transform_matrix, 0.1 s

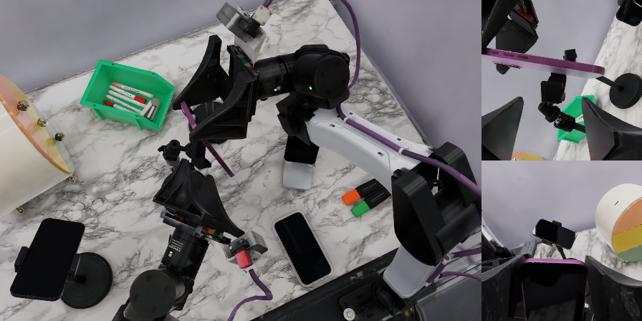R 378 -55 350, 4 97 22, 94 4 -34, 71. L 315 -37 264, 68 -72 11, -28 -40 -87, 66. Camera 121 -16 853, 30 -15 -94, -41 -91 1
right matrix: 0.339 0.940 0.039 0.378 -0.219 0.038 0.975 -0.055 0.915 -0.339 0.219 0.350; gripper: 0.071
left matrix: -0.674 -0.280 0.684 0.315 -0.563 -0.404 -0.721 -0.037 0.478 -0.871 0.114 0.264; gripper: 0.066

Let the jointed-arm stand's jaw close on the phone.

right matrix: 0.345 0.938 0.043 0.378 -0.223 0.037 0.974 -0.055 0.912 -0.346 0.222 0.351; gripper: 0.031
left matrix: -0.675 -0.281 0.683 0.315 -0.556 -0.415 -0.720 -0.036 0.486 -0.865 0.124 0.268; gripper: 0.067
